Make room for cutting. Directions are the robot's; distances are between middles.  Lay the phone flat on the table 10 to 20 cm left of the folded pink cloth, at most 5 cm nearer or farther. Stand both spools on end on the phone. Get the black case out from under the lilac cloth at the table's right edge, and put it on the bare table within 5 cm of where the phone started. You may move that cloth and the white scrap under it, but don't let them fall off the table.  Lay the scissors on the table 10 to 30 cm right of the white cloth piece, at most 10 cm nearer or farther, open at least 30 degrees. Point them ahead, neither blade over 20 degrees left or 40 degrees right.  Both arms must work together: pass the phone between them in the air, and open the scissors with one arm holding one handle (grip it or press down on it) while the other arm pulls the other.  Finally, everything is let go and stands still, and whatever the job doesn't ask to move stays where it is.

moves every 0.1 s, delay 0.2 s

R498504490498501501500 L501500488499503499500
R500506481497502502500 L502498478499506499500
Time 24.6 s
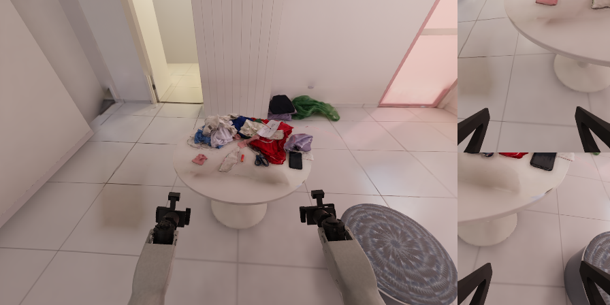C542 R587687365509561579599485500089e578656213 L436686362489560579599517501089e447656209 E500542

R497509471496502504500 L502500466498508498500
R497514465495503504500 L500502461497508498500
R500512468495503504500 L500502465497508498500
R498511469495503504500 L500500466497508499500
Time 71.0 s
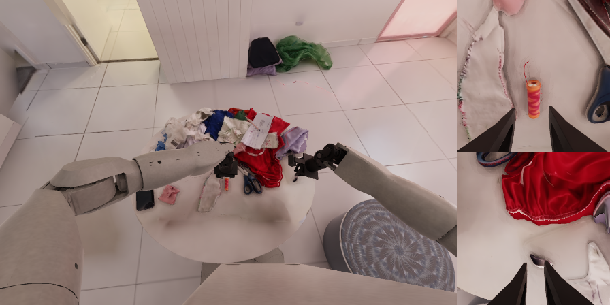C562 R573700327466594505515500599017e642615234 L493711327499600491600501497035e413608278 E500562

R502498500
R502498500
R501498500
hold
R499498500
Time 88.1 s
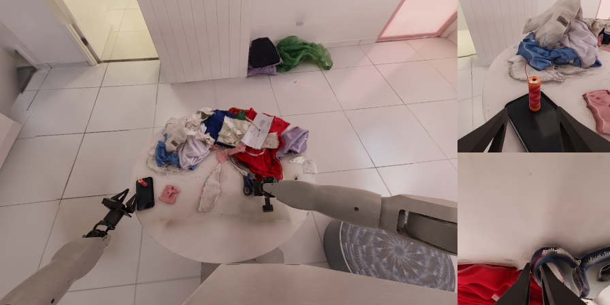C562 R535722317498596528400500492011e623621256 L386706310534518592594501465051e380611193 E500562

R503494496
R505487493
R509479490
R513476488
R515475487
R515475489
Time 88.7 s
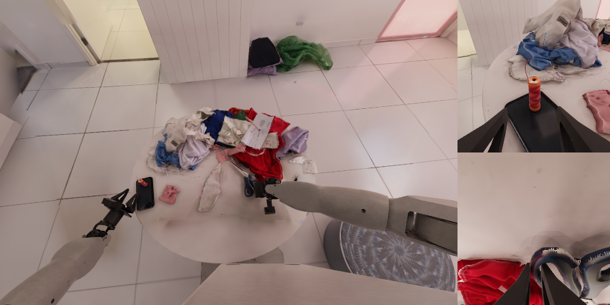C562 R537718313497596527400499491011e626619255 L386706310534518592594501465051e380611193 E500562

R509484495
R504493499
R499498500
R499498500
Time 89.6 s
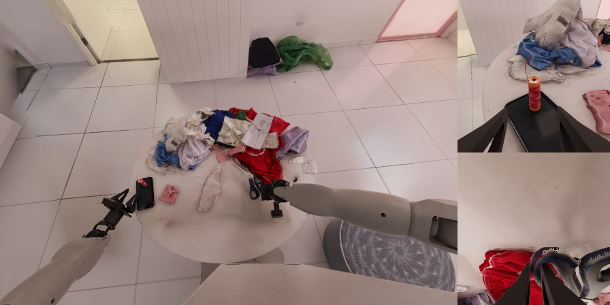C562 R541711309498596527400500491011e633615252 L386706310534518592594501465051e380611193 E500562

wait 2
R498498493500501500490 L508498499499504501460
R496497485500503500490 L516496498498509502460
R490497475500506500490 L526494496497514504463
R487499466499508500490 L527490498496516505483e493490499
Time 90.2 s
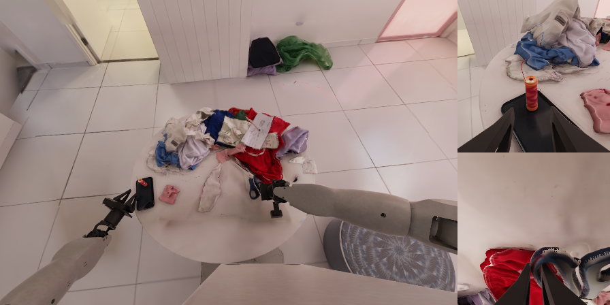C562 R541710308498596528400500493011e633616252 L389706309537519591593501462027e379611193 E500562

R482501470498510501490 L529488499496517506500e493490499
R478500479499512502490 L530488498497517505500
R478500488500513501490 L535493492495518505500
R478500489500513501490 L532491495496518505500
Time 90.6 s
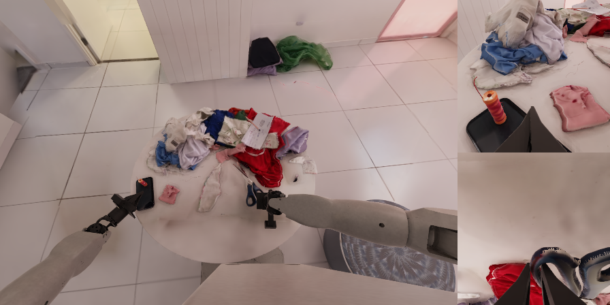C562 R537710299502596527400501504011e631619248 L399704309553525581583504445000e377608193 E500562

R478500489499513501490 L531488499497518505500
R479501488499513500490 L530486502497517505500
R479502488500512500490 L531486502497517505500e496494510
R478503486499512500490 L532488499497518506500e497496510
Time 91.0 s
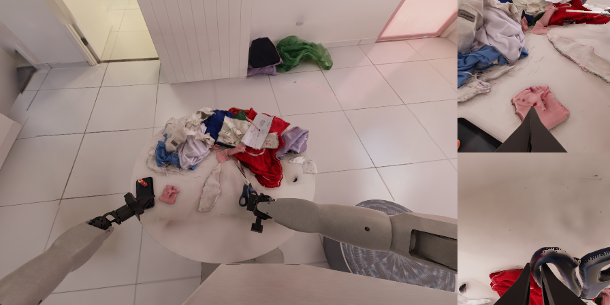C562 R528709295506596527403499526011e623626246 L415703304571536561564504423000e373604197 E500562

R479502487499513500490 L533490497496518505500
R479501489500513501490 L532488500497517505500
R478501489500512501490 L532488502497517505500
R480502489500513500490 L531489502498518504500
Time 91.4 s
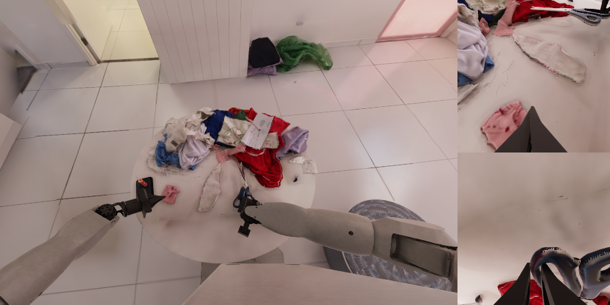C562 R521710290512596524410500544011e615632244 L428700301581545538542503409000e372602201 E500562

R479501489500513500490 L533493502499518503500
R479501488500513500490 L534496503499518503500
R479501488500513500490 L539501502499518501500
R478501489500512501490 L540503503500518500500
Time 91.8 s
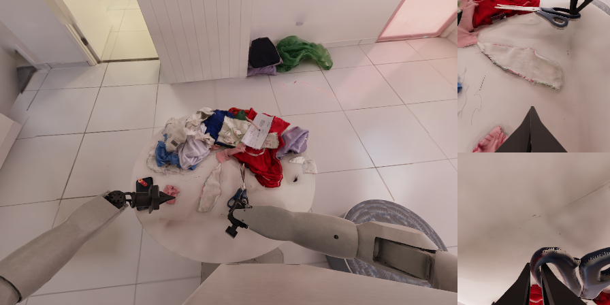C562 R514710286516596522420500560011e606637242 L440699299584552514517500401000e373605207 E500562

R478501489500512501490 L539505505501518499500
R480501489500513500490 L536507505502518499500
R480502489499513500490 L537507505502518499500
R480503490500512500490 L539507505501518499500
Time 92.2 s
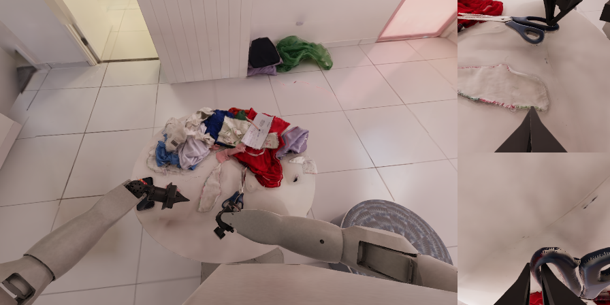C562 R506711282519596519433499574011e597641240 L455702297584553490490498401000e381613216 E500562

R486511493500508500490 L539508505501518499500
R492518495500504500490 L536507506502517498500
R498515496e490506483 L525502506502511499500
R502512498e493505482 L520502505501509499500
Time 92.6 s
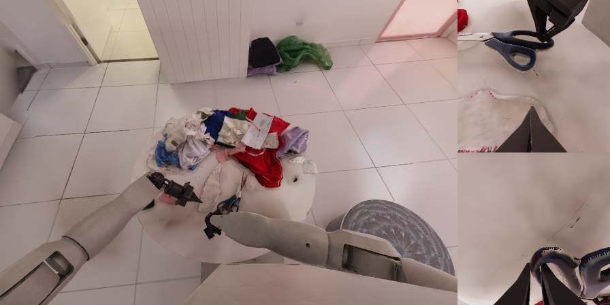C562 R499713279521596515444499583011e589644237 L468707295579553469464498407000e391622225 E500562

R500511497 L516503503500509500500e519510513
R498511496 L515505501500509500500
R498508498 L519502502501507499500
R500505500e495502489 L514499504501505499500
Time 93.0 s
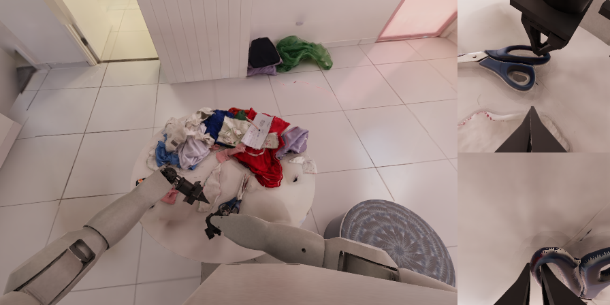C562 R500719278522596514446500584011e586646232 L475709295574553458451498413000e398626231 E500562

R500504499e495503487 L508499504501504499500
R499503499 L506501502501504500500
R499505495 L507502500500504500500
R499505497 L507501501500504500500
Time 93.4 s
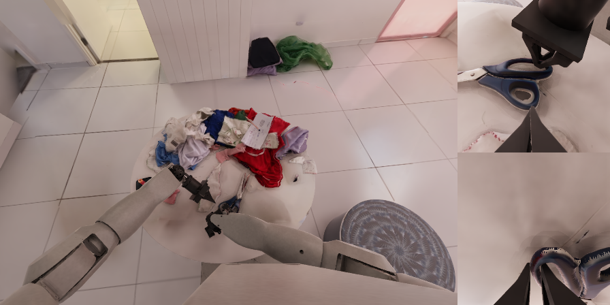C562 R500720280522596515447500585011e585646230 L480710296571552453445500416000e403629235 E500562

R499504499 L510499503500504499500
R499503499e495501490 L508499502501503499500
R500502499e496501490 L504499503e500496508
R499501495 L501499502e498495506
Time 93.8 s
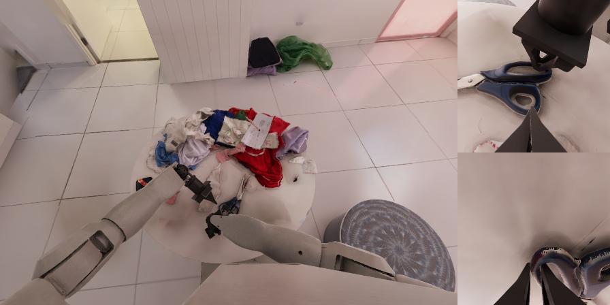C562 R500722280523596514446500584011e584647228 L483711295569552449441499419000e405630237 E500562

R499501497 L499497503
R500501498 L497496505
L498497504
L499497504
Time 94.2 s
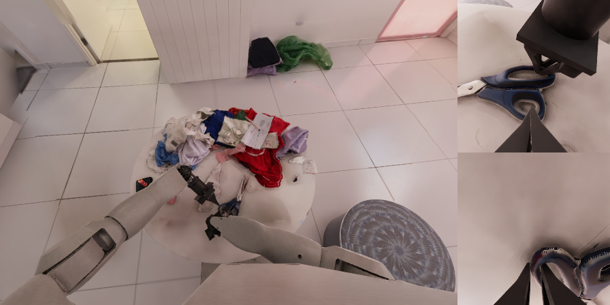C562 R500722279522596514446500584011e583647226 L485712294567552448439499421000e406630238 E500562

L500497503
L499498502
hold
hold
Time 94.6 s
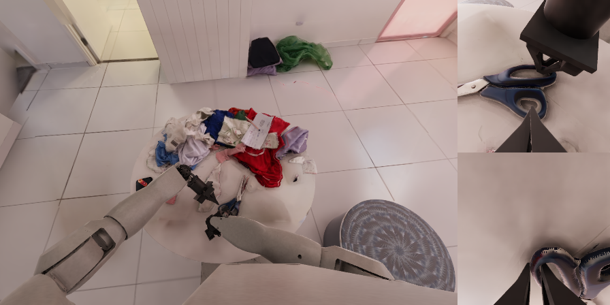C562 R500722279522596514446500584011e583647226 L484711294568552448439500420000e406630238 E500562

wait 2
L507506497
L514514494499500501500
L513517493
L515514494
L509513495
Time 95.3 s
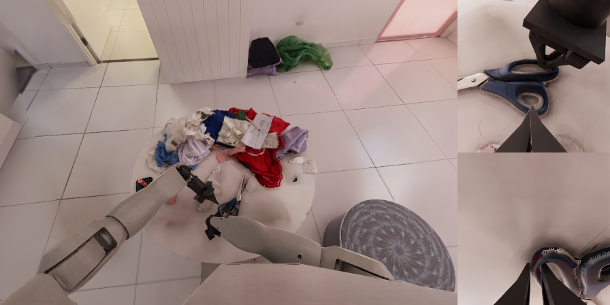C562 R499722279522596514446500584011e583647226 L485715295568553450441499419000e407630238 E500562

Re497501492 L504512497
Re497501492 L501508497
L501503498
R505498498500496500490 L500503497
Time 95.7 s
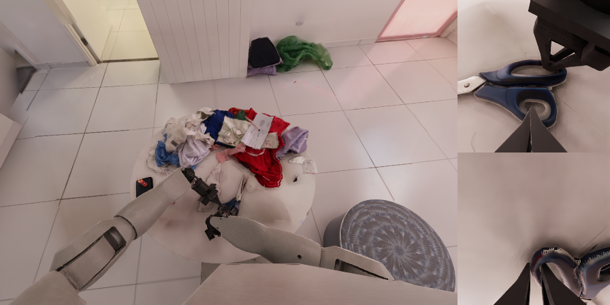C562 R499722279522596515445500583011e583647225 L488718294569552449440500420000e411632239 E500562

R510498498500492500490 L500503497
R513499496500489500490 L500503497
R514498496500489500490 L500503498
R515499496499489499490 L500503498
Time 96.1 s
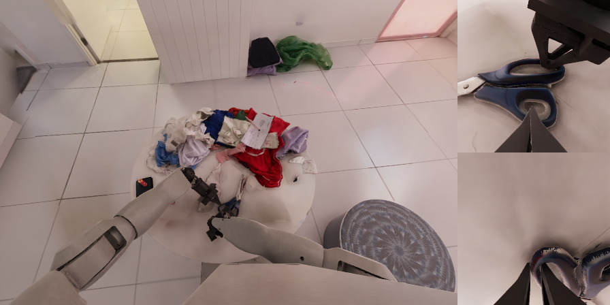C562 R501722279521596517439499580011e585647225 L488718294569552449440500420000e411632239 E500562

R515499496499489499490 L500503498
R514498497499489500490 L500503498
R515499496499489500490 L500503498
R516499498500489499490 L500503498
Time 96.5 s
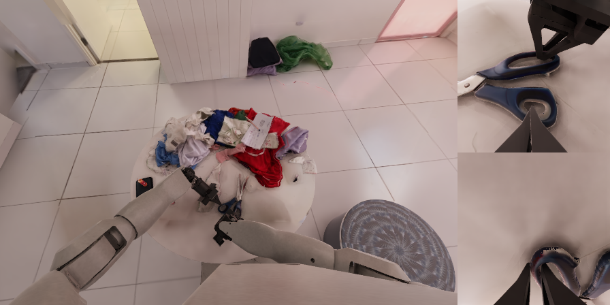C562 R505722278518596520428499569011e593646225 L488718294569552449440500420000e411632239 E500562

R516498498500490499490 L500502498
R510498499500494499490 L500502499
R509498499499495499490 L499503499
R508498500500494499490 L499503498
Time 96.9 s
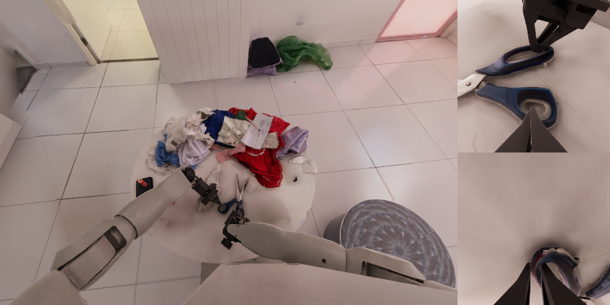C562 R510722277514596523419499558011e600644226 L488718294569552449440500420000e411632239 E500562

R510499498499492499490 L499503498
R508499498499495499490 L499503498
R507498500500496499490 L499502498
R507498500500495499490 L499502498
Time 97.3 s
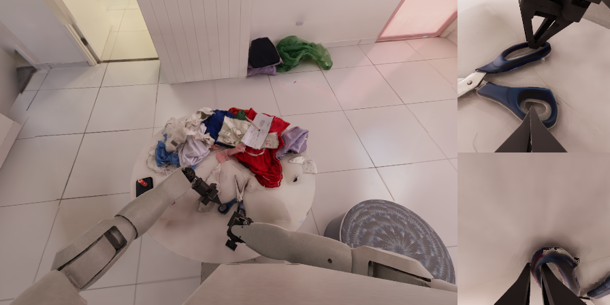C562 R512722277513596523414499551011e603642227 L488718294569552449440500420000e411633239 E500562

R510499498499493499490 L499502499
R508499499500495499490 L499502499
R505498499 L499503498
R502498500 L499503498
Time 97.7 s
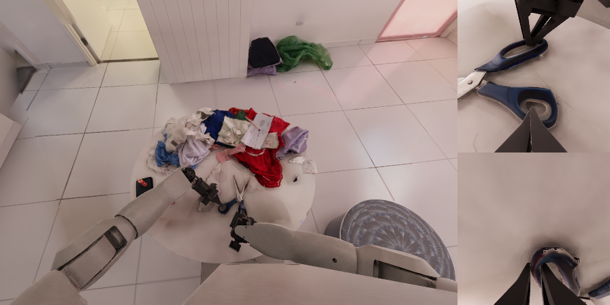C562 R514722277511596524411499545011e606641227 L488718294569552449440501420000e411633239 E500562

R501498499 L499503498
R501498499 L499502498
R501498500 L499503498
R501498500 L499503498
R501498500 L499502499
R501498500 L499502499
L499503498
L499503498
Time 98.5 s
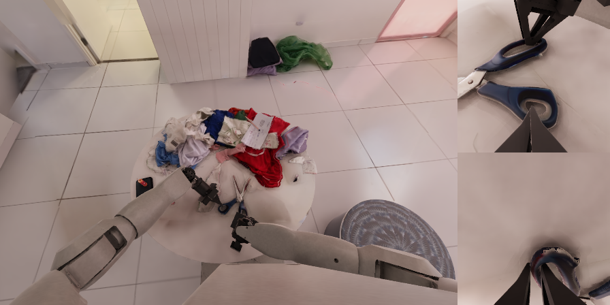C562 R515722277511596525410499544011e607641227 L488718294569552449440501420000e411633239 E500562

L499503498
R500499500499500500514 L497492500
R500499500499500500507 L495481501
R500488500500500500505 L490474508502500503536
R499478500 L482474512503499506536
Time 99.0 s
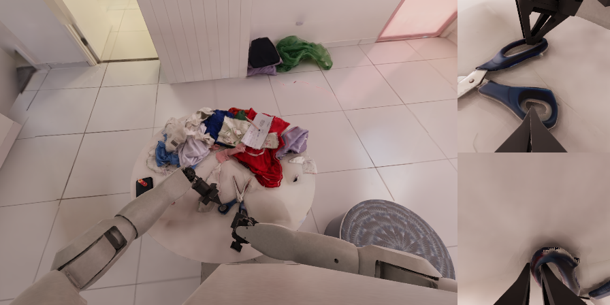C562 R515722277511596524410500544015e607641227 L489717294568552449440500420000e410632239 E500562

R499473505501501501540 L476479520505496510528
R499474510501501501540 L473482526507495512508
R501481511500501501540 L478487521506496509500
R502486523500504501522 L479487520506497509500
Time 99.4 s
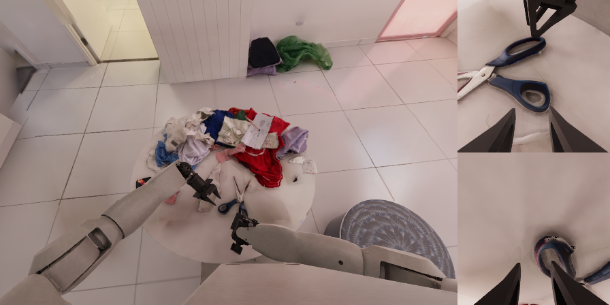C562 R515716275512597523410501544040e608640227 L482710299564561453443497418035e403628239 E500562

R504490535501506501511 L477488521506496512500
R503492535501506500500 L481487519506496510500
R501493536501505500500 L480487520506496509500
R500495536500506501500 L479487521506496510500
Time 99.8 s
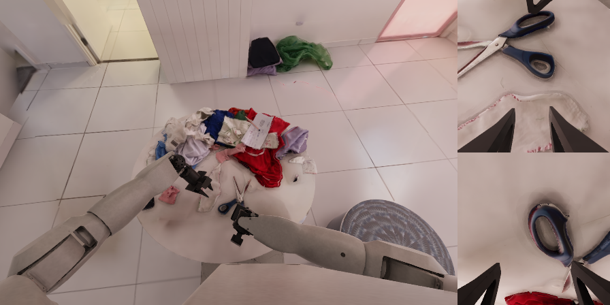C562 R517712284513597522413500549072e608639230 L474707307557573462448496414035e397623239 E500562

R501496537500506501500 L479487521506496510500
R502494540501506500500 L479486522506496510500
R501493541501506500500 L478486523506496510500
R500494539501506501500 L479486521506496510500
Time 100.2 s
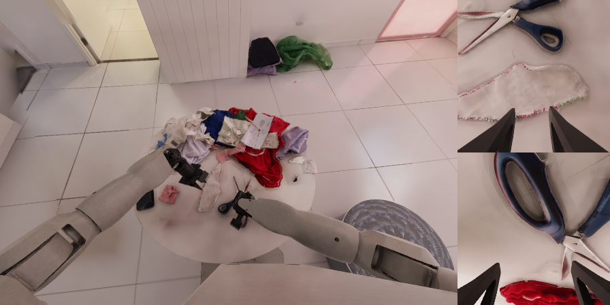C562 R519711296515597521417501556072e605639236 L466703315548583472454496411035e393619241 E500562

R500494539501506501500 L479486521506496510500
R501496540500506501500e488494524 L479486522506496510500
R500496539500506501500e488493525 L480486522506496510500
R498496542501505500500 L484487518505497508500
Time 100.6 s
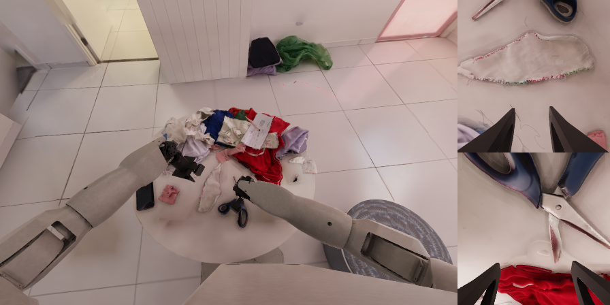C562 R520710310517597519422501562072e601639242 L457699323536591481460497408035e390615242 E500562

R494498543502503501500 L487489514504497507500
R492501539501502501500 L488492512503497506500
R491502536 L494494507502499503500
R491503533 L498496502
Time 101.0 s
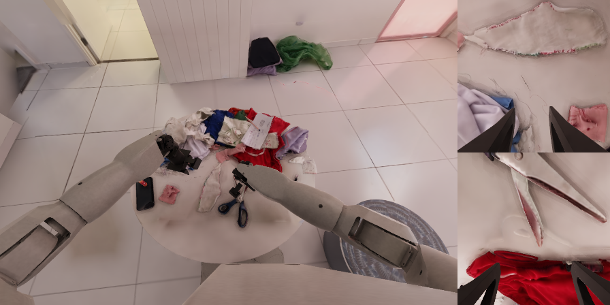C562 R521711325519596518426502567072e595637251 L451696330526596489465499406035e388613244 E500562

R491502529 L500498500
R491500523
R493499516
R495499514 L501498499
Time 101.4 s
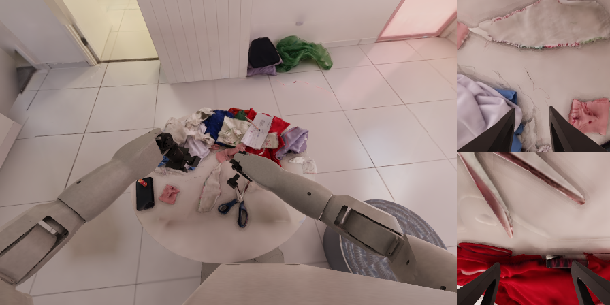C562 R519714335519596518426502567072e588636257 L450695332525596491466500406035e388612245 E500562

R496500513
R496499513
R495498512
R494497512
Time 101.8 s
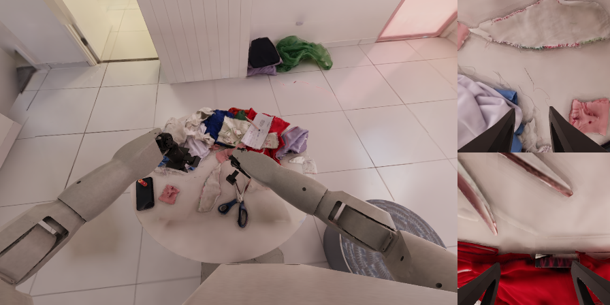C562 R518715339519596518426502567072e585635259 L450694332525596491466500406035e388612245 E500562

R495498511
R496498511
R496497509
R497496506
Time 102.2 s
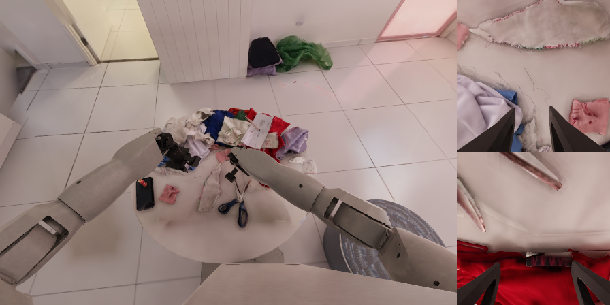C562 R517716343519596518426502567072e582635261 L450694332525596491465500406035e388612245 E500562

R497496504
R497497503
R497497504
R497497503
R498496503
